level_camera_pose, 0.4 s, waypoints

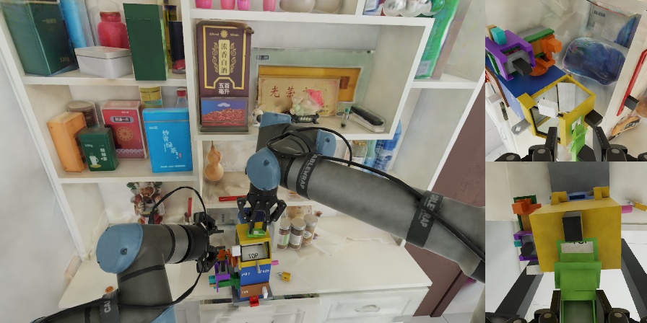R 59 524 538, -9 97 -23, 99 12 9, 34. L -43 518 489, 46 61 65, -14 -67 73, 36. Camera 817, 2 50 87, 100 -3 0
R515631384491597477599512509034 L489630372546561565486433573036

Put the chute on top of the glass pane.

R515632385492597477599510510000 L489629372546561565486433573036
